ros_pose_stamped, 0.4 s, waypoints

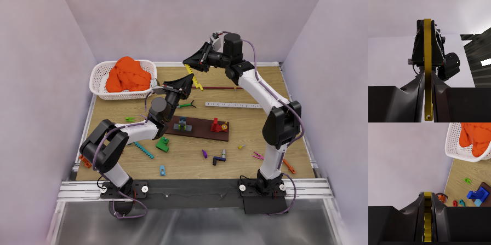R 446 26 334, 45 88 -18, 20 -29 -94, 10. L 373 14 323, 88 -37 30, -19 29 94, 10. Camera -183 49 938, 49 -1 -87, -1 -100 1
right_pose: {position: {x: 0.4457, y: 0.0257, z: 0.3341}, orientation: {x: -0.765, y: 0.061, z: -0.244, w: 0.594}}
right_gripper: {position: 0.0097}
left_pose: {position: {x: 0.3735, y: 0.0136, z: 0.3231}, orientation: {x: 0.460, y: 0.373, z: 0.377, w: 0.712}}
left_gripper: {position: 0.0098}

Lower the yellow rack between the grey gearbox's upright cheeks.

right_pose: {position: {x: 0.4459, y: 0.0239, z: 0.3348}, orientation: {x: -0.764, y: 0.064, z: -0.247, w: 0.592}}
right_gripper: {position: 0.0000}
left_pose: {position: {x: 0.3738, y: 0.0130, z: 0.3217}, orientation: {x: 0.461, y: 0.372, z: 0.377, w: 0.712}}
left_gripper: {position: 0.0270}
